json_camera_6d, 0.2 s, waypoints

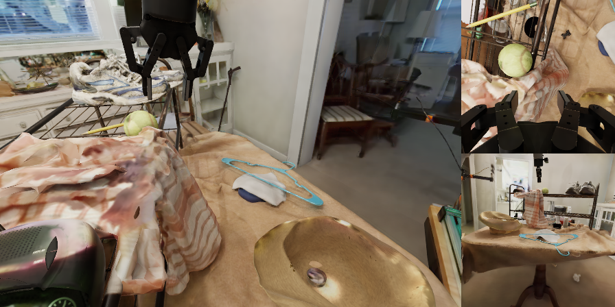R -107 -108 381, -18 83 53, 91 -7 41, 52. Camera 523, -2 -85 -52
{"arm": {"position": [-0.107, -0.108, 0.381], "rotation": [-0.372, -0.555, 0.744, 0.912, -0.067, 0.406], "gripper": 0.052}}

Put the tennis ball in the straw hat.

{"arm": {"position": [-0.165, -0.114, 0.401], "rotation": [-0.467, -0.564, 0.681, 0.865, -0.132, 0.485], "gripper": 0.052}}
